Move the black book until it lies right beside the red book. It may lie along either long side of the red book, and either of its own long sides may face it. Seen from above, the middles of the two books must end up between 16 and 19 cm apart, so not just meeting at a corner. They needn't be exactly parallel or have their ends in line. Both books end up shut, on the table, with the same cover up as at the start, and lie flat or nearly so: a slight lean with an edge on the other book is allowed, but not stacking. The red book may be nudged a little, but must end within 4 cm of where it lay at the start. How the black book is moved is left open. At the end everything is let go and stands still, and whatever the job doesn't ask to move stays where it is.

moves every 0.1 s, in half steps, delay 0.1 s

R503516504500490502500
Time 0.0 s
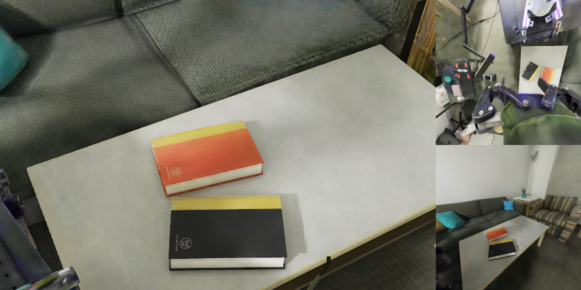C546 R490559357497599485454512588088e378487331

R506534509501480504500
R511556514503472504500
R513564516503466504500
R511566516503464504500
R513564516501464504500
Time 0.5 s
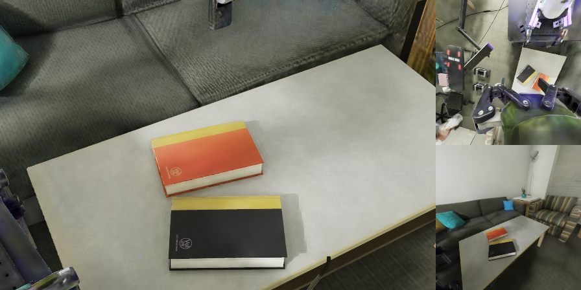C546 R492571360497599485433509574088e381486332

R513564516501464504500
R513564516503464505500
R513564516503464505500
R514564518503464504500
R514566520503464504500
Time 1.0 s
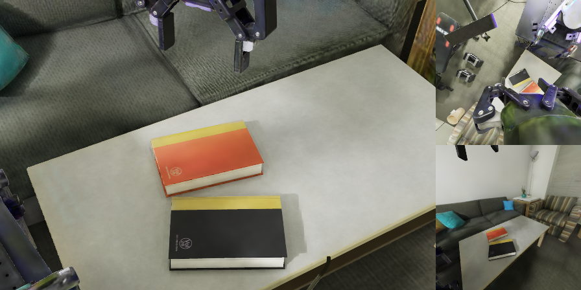C546 R495588365497599485412504546088e389486335

R512566518503464504500
R513564516503466505500
R512564518503466505500
R514564518503464504500
R514564518503464504500
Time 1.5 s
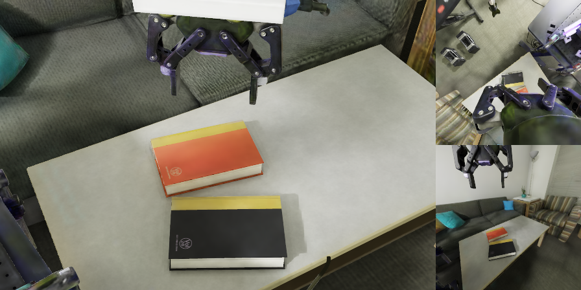C546 R499606369498599486401499513088e400486341

R512564518503476504500
R514564518502488502500
R514564518
R512564518
R512564520
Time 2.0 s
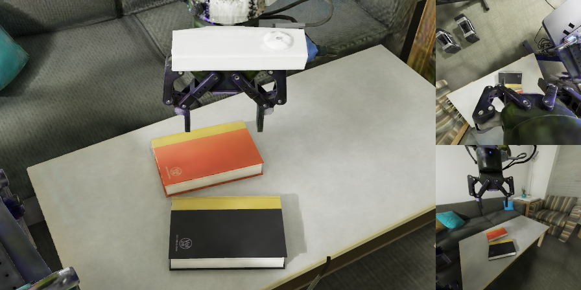C546 R501623374498599487400498498088e411489351

R514564520504500499500
R516564519
R516564517
R514564520
R514564520
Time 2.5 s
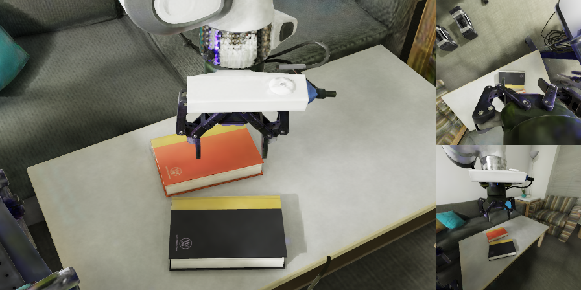C546 R504641378498599488400498497088e423495361

R514564518
R516564517
R514564520504500499500
R514564520
R514564518
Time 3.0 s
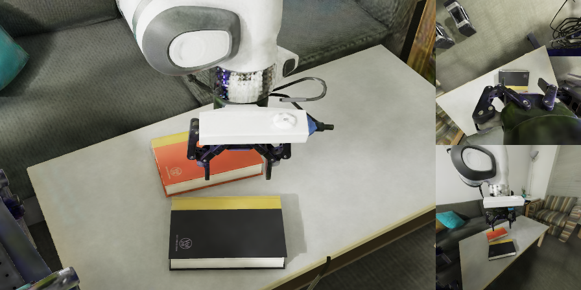C546 R507658383498599489400498497088e435506370

R516566517
R516564519
R516564517
R514564520504500497500
R514566520
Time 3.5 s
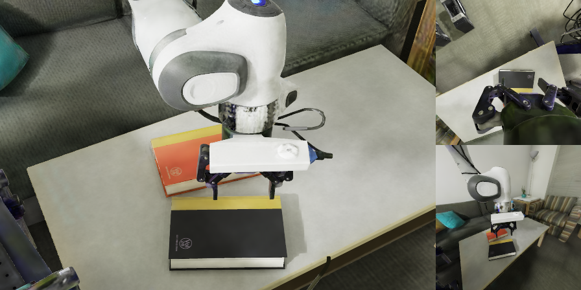C546 R510675387498599489400498497088e445518375

R514566518
R516564519
R516562521
R514564520
R516566517502502500500
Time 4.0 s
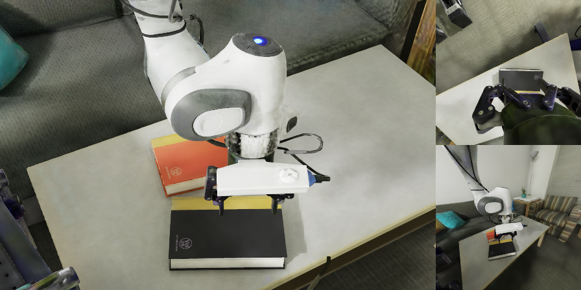C546 R513693392499600490400499497088e453533379

R516564517
R513536512
R509530513
R509530513502500500500
R508540511
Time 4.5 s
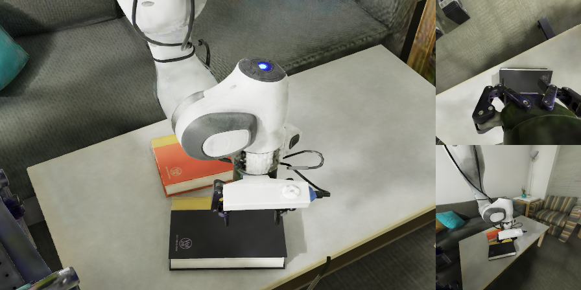C546 R515705395499600491400499497088e457544381

R507528507
R507516507
R505514507
R505520505
R505516505
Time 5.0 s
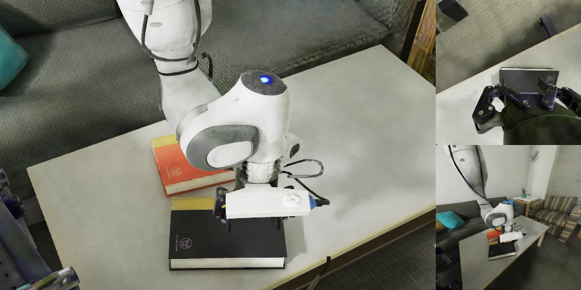C546 R516712396499600491400499497088e458551382

R505512505
R505512503
R503514504
R503510504
R503504504
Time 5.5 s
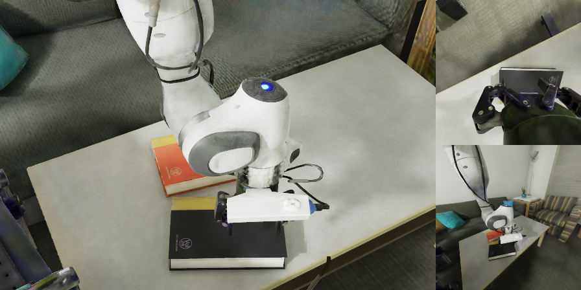C546 R517715397499600491400499497088e459555382

hold
hold
hold
hold
R506514480502500500500
R509530462
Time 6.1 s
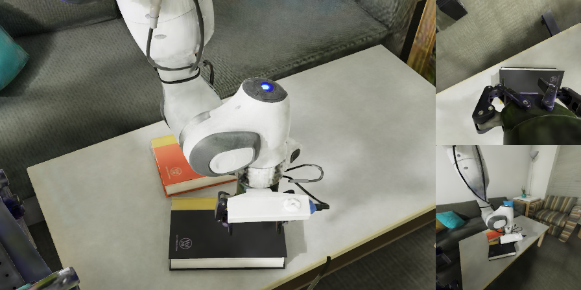C546 R517716397499600492400499497088e459556382

R513540451
R512538457504500499500
R505544473
R497558476
R498570492
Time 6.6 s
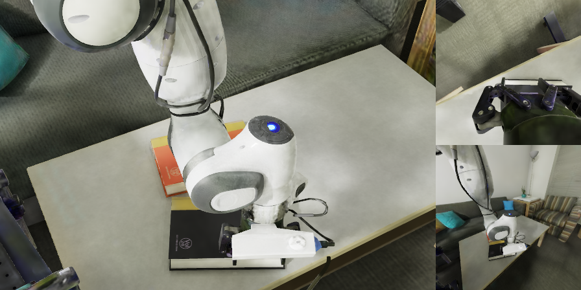C546 R518726386499600493400499498088e463564375

R503570505
R511552522
R512536530
R514512540498498500500
R515500542498494500500
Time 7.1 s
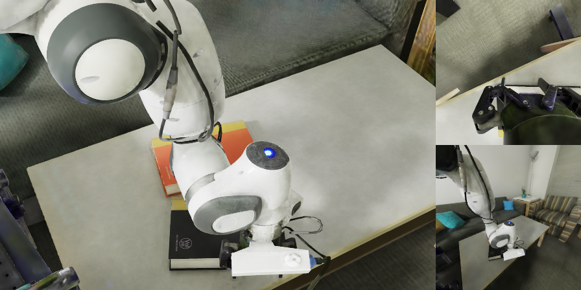C546 R519740390499600494400499497088e463579375

R514494548498484500500
R513498555500478500500
R506500542502484500500
R503502534502488500500
R502500532502488500500
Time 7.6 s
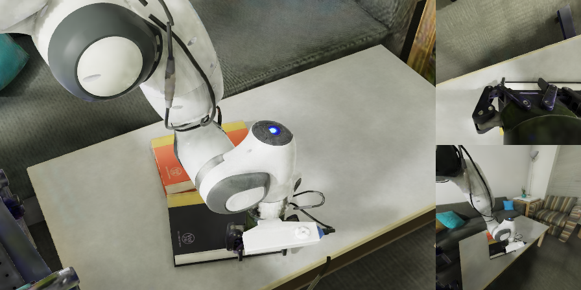C546 R522740400500600493401499484088e460582379

R504500538502488500500
R500500531500492500500
R500500522500494500500
R500500518
R500500518502494500500
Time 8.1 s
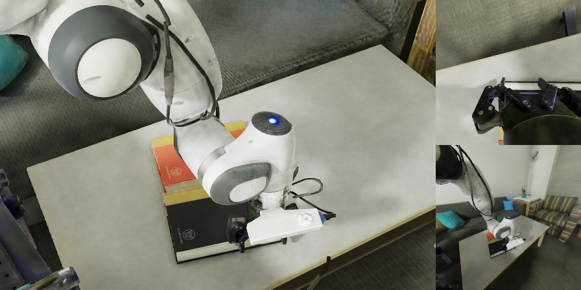C546 R523739406501600493403499476088e459583380

R500500520502494500500
R498500523500494500500
R498502521500494500500
R499502515
R497502507
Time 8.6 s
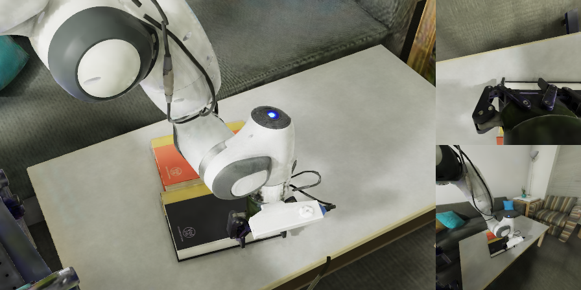C546 R523739409501600493404499471088e459584381

R499500504
R499500504
R499500504
R499500504
R499500504
R499500504
R499500504
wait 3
R502498489
R505494476
R509468465
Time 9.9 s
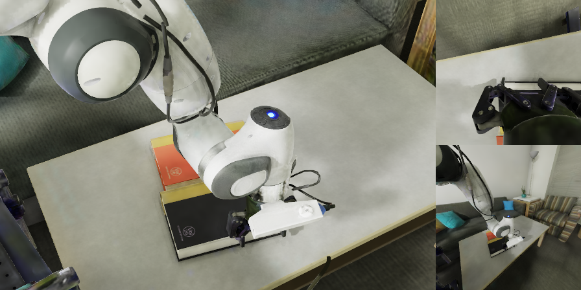C546 R523739409501600494404499471088e459583381

R513442461
R507408474502500502500
R498394482
R495392493502498502500
R492396500
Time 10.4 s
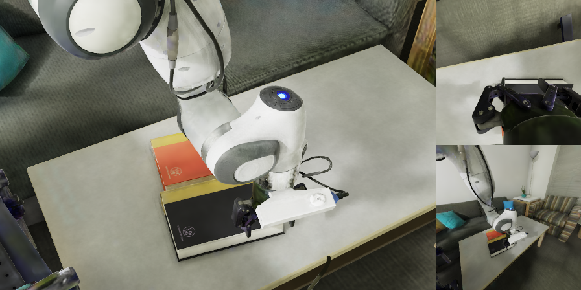C546 R525720405501600496404500472088e462564378

R491398506500500502500
R492396502
R493396504500500502500
R493398504502500502500
R492400502
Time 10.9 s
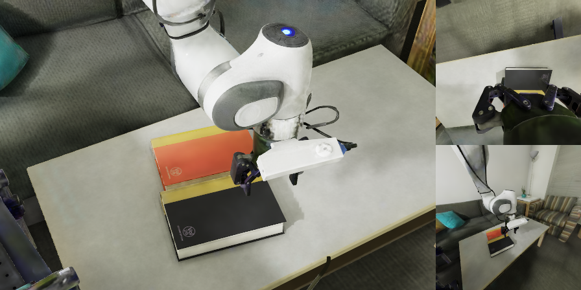C546 R524692409500600498404500471088e458540376

R494398501500500502500
R493442497
R496486491
R501514485
R504506491
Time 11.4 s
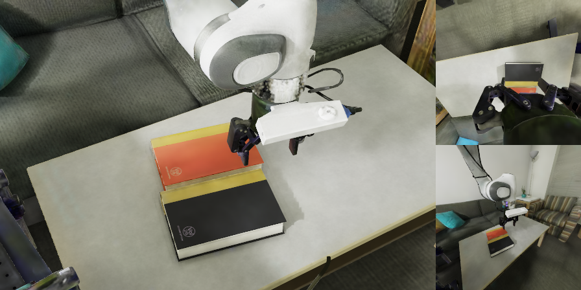C546 R522677411499600500404499471088e453527373

R505494493
R500500492
R501502494
hold
hold
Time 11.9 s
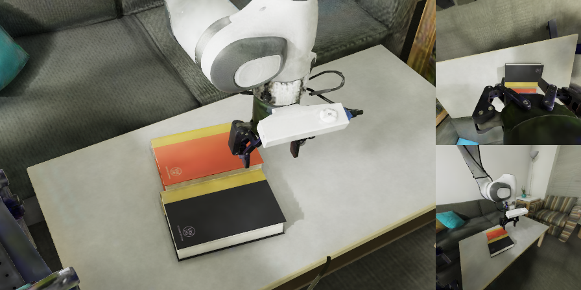C546 R523677410499600499404499471088e453527372

hold
hold
hold
hold
hold
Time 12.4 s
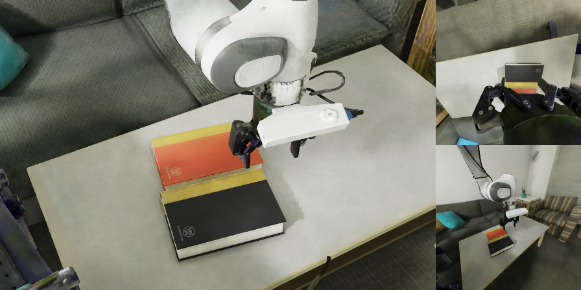C546 R523677410499600499404499471088e453527372

hold
hold
hold
hold
hold
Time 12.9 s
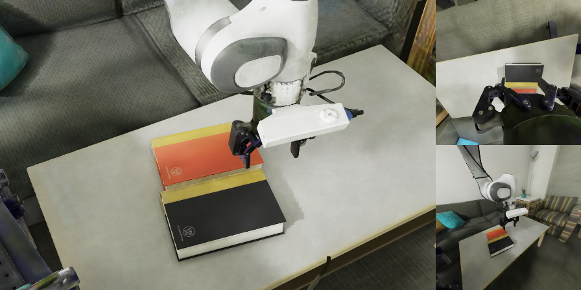C546 R523677410499600499404499471088e453527372

done
